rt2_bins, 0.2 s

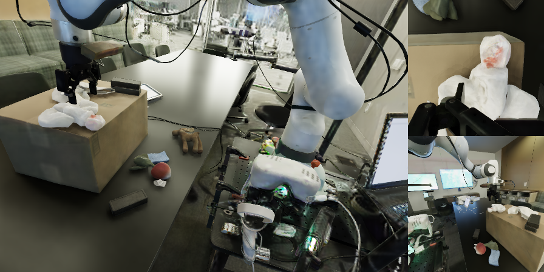R 687 168 363, 0 0 -100, -7 100 0, 87. Camera 199 652 664, 15 -83 -53, -95 -28 16

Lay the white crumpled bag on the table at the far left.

0 127 127 127 128 128 128 0
